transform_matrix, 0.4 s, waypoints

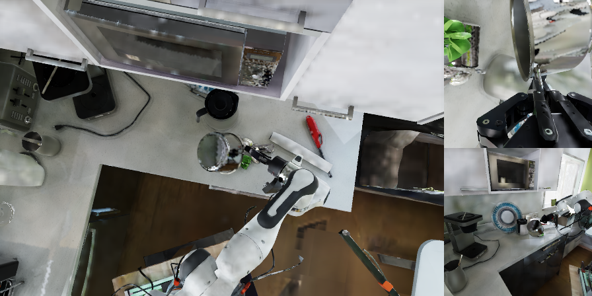R 510 -449 171, 74 58 -36, 12 41 91, 5. Camera 375 -294 1467, 13 -4 -99, -29 -96 0
matrix: -0.667 0.117 0.735 0.510 0.708 0.408 0.577 -0.449 -0.232 0.906 -0.355 0.171; gripper: 0.005

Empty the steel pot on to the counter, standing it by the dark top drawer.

matrix: -0.680 0.147 0.718 0.517 0.663 0.540 0.518 -0.430 -0.311 0.829 -0.465 0.191; gripper: 0.000
